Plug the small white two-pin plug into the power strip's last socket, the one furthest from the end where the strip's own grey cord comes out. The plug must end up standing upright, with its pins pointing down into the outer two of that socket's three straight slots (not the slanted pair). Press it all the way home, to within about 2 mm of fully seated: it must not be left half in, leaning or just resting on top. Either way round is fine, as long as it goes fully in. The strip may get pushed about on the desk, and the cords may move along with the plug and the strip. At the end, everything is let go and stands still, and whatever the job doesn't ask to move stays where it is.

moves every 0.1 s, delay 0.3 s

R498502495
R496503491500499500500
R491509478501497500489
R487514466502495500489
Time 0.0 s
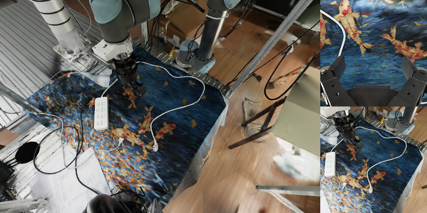C561 R474641344505600501580496441086

R481526450503492499479
R476537438504490499479
R473548430505487499475
R471555426505486499480
R473558430505486499478
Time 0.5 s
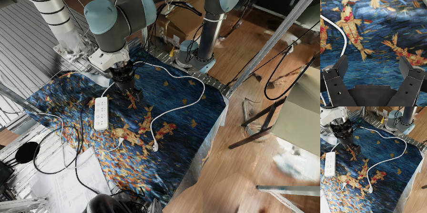C561 R470645334506600503583497444076

R475558435505486499482
R479553446505488499484
R483547455504489499488
R487536467503492499492
R491527476503494500500
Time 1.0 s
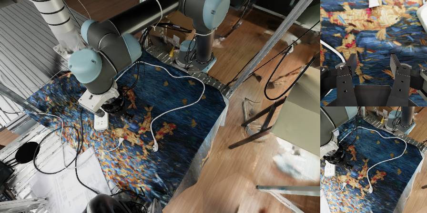C561 R462662314506599509590498456051

R494518485502496500500
R497510491
R498506496
R499503498
hold
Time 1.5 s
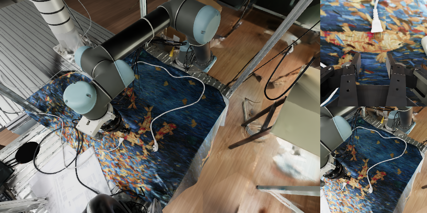C561 R459671305506599512593499463043

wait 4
R499503497
R497507494500499500500
R493519486501496500500
R489531478502493500500
R488539476503492500500
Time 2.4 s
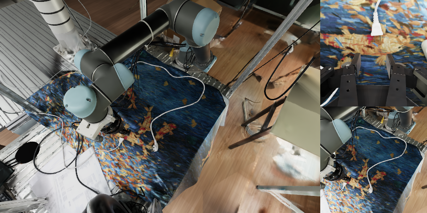C561 R459672305506599513593499463043

R489543476503492500500
R492538482502494500500
R494532488502496500500
R496521493
R498513496
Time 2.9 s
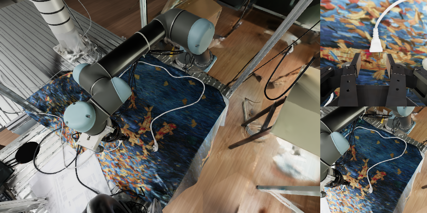C561 R456682299505599516595500470043

R499507498
R499503498
R499502499
hold
hold
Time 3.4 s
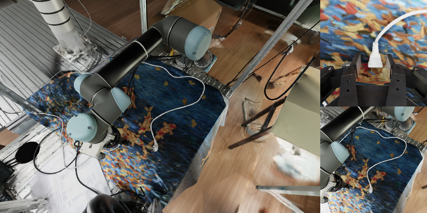C561 R455687297505598517596500472043

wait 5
R500502500
R501502500
R500503500
R500504500
R500505500
R500504500
R501504500
R501504500
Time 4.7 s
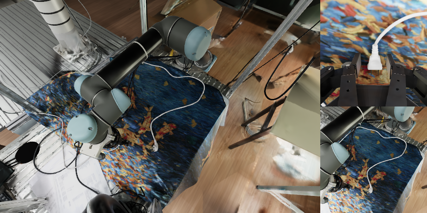C561 R455688297505598517596500472043

R501504500
R500504500
R500504500
R500504500
R500504500
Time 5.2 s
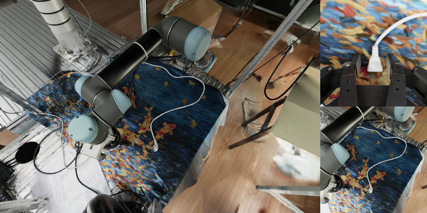C561 R455689297505598517596500472043

R500504500
R500500500
hold
R500499500
R500498501
R501497501
R501497501
R501497500
R501497500
R501497500500500500490
R501496499499500500490
R501496499499500500490
R500497499
R500498500
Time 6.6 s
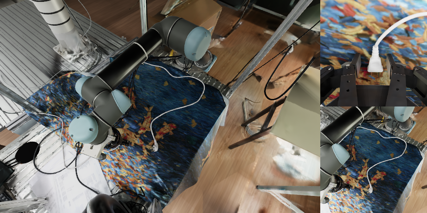C561 R455690297505598517596500472043

hold
hold
hold
R499501500
R499501500501500500467
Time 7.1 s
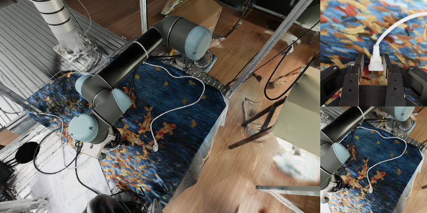C561 R455689297505599516596500472033

R499501500501500500467
R499501500501500500467
R500503500
R501503500501500500476
R501502500500500500479
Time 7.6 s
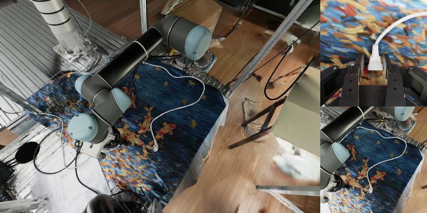C561 R455688297505599516596500472023

R501502500500500499479
R501502500500500499479
R501502500
R501502500
R501502500
R501502500
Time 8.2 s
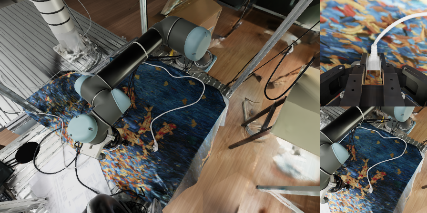C561 R455688297505598517596500472020

R501502500
R501502500
R501502500
R501502500
R501502500
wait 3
R501497501
R501492502
R500483505497503501490
R499474508493506502490
R494465511486512505490
R490461514480517508490
R486462516475521511490
R483464517472523513490
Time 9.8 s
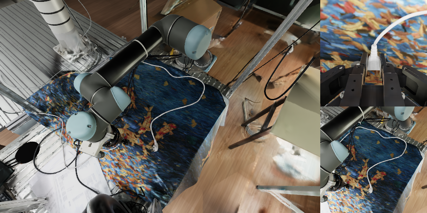C561 R454685298505599514595500469020

R480468518471525516490
R478471519471526517490
R477475520471527519490
R476477520472527521490
R475480520473527523490
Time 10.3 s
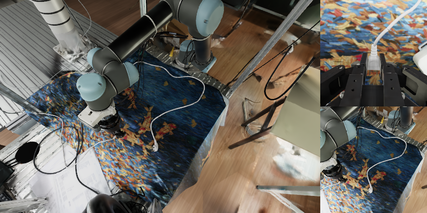C561 R449675303492599488585501448020

R475482520474527525490
R474484521476527526490
R474486521477527527490
R475488521478527529490
R475489521480527530490
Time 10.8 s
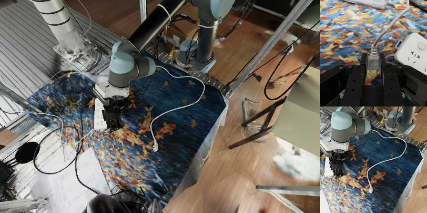C561 R441670308463588468567501426020

R475493521482527531490
R476497522483527531490
R478500521486526530490
R480503520488524529490
R484508517491520525490
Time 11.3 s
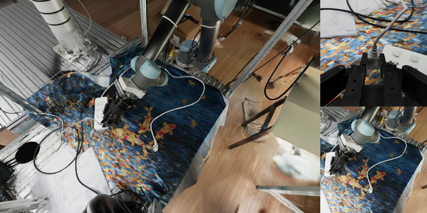C561 R432668314430564468543501410020

R487512515493517521490
R492513510495511514490
R495514507497507509490
R498512505498504505490
R499509503499502502490
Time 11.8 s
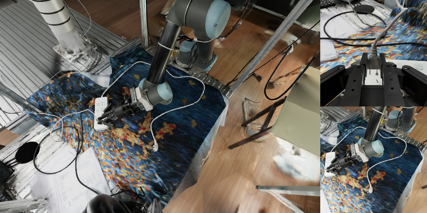C561 R426670319410540480522501402020

R500506502
R500504501
hold
hold
hold
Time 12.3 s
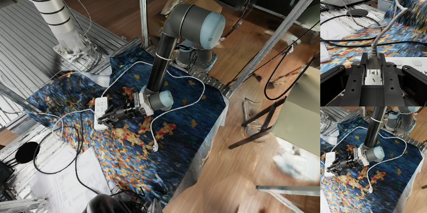C561 R426674320408536483518500402020

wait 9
R499499501
R497500503500499501490
R496500505
R495501506
R496503505
R497504504
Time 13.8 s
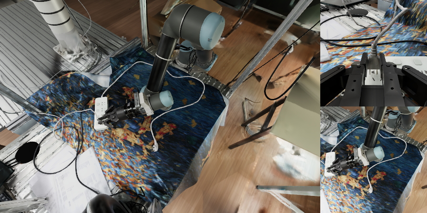C561 R425673320408536482519500402020

R498506502
R499507501
R500508501
R501508501
R502509501
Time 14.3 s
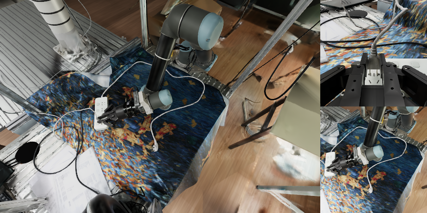C561 R424674321408535482519500402020

R503509501
R504509501
R505509501
R504509501
R503509501
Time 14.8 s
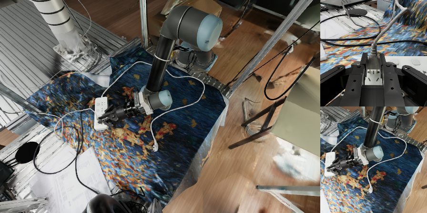C561 R425675321408535482519500402020

R503509501
R503510500
R502512500
R502513500
R502514500
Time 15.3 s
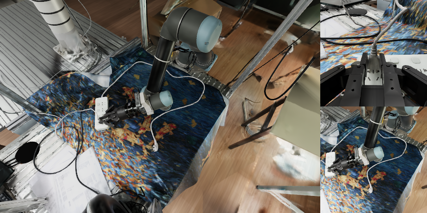C561 R425676322408534482519499402020

R502515500
R502517500
R500500500500500500490
hold
R500496500
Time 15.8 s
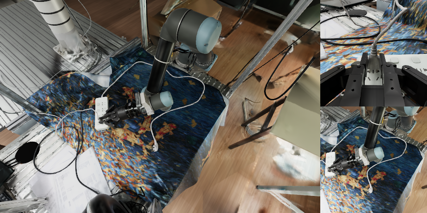C561 R425676322407533482519498402020

R500496500
R500497500
hold
hold
hold
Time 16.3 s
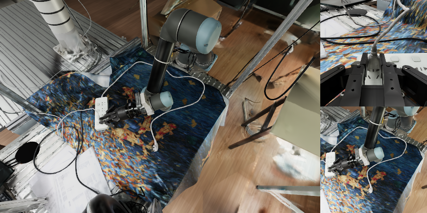C561 R426676322408533482519499402020

hold
R500502500
R500503500
R500505500
R500506500
R500507500
R500508500
R501508500
R501509500
R502509500
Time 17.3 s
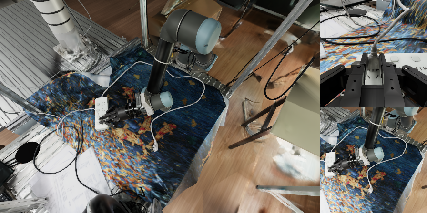C561 R426677322407533482519498402020

R503510501
R503509501
R503510501
R503511501
R502512500
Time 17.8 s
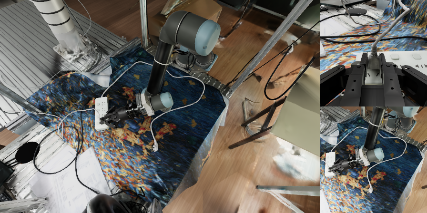C561 R426678322407533482519498402020

R502514500
R502515500
R502516500
R500500500500500500490
hold
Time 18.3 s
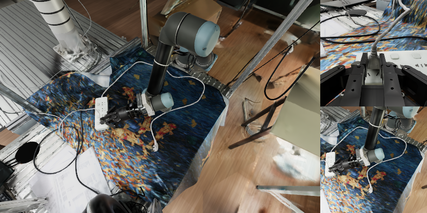C561 R426678322407532482518497402020

hold
hold
hold
hold
hold
R500503500501500499490
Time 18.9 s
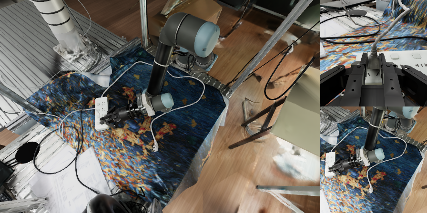C561 R426678322407531482518497402020

R500504500502500498490
R501505500503500498490
R501507500504500497490
R502508500503500497490
R503509501503500498490
R503511501
R503512501
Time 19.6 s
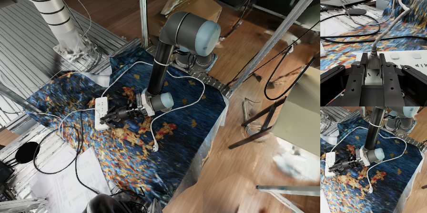C561 R426678322407533482518499402020

R502513501
R502514501
R502516500
R500500500500500500490
hold
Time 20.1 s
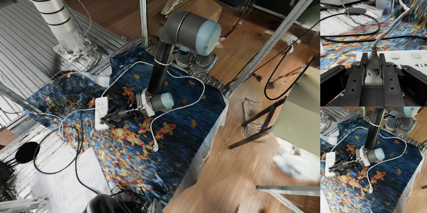C561 R426678322407533483518499402020

R500499500
hold
hold
hold
hold
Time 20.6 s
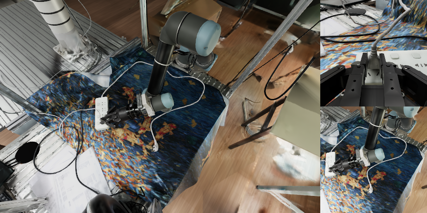C561 R426678322407533483518499402020

hold
R500500500500500500519
R500500500500500500519
R500500500500500500519
R500500500500500500519
R504498501500500500517
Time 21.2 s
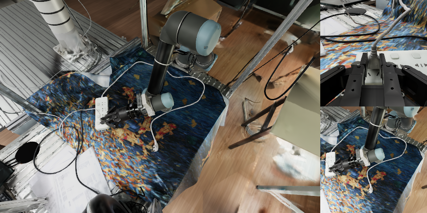C561 R427678322407533483518499402020

R509496502
R521487504
R533479506
R542466508
R548456509
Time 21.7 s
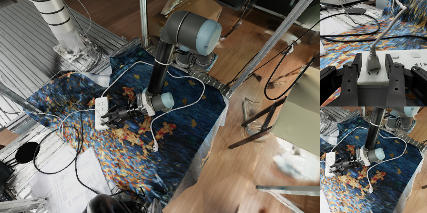C561 R428678322407533483518499402039

R543452508
R536451507
R525460505
R516468503
R509479502
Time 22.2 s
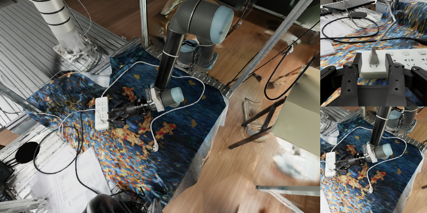C561 R440666324407533483518499402039

R505487501
R502493500
R501496500
hold
hold
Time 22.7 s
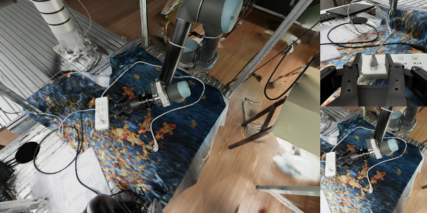C561 R444659325407533483518499402039

hold
hold
hold
hold
hold
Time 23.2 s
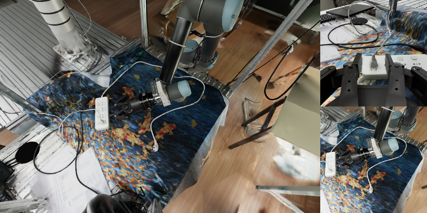C561 R444658325407533483518499402039

hold
hold
hold
hold
hold
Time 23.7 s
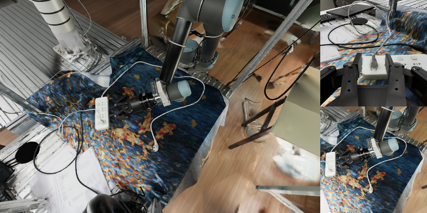C561 R444658325407533483518499402039

hold
hold
hold
hold
hold
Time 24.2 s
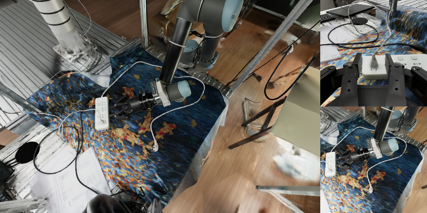C561 R444658325407533483518499402039

done
